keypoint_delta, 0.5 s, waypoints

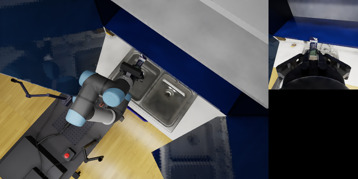R 12 768 250, 33 69 64, 89 1 -46, 23. Camera 1480, 0 98 17, 100 0 0

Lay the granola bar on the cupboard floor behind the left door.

R595520626521500490480500511
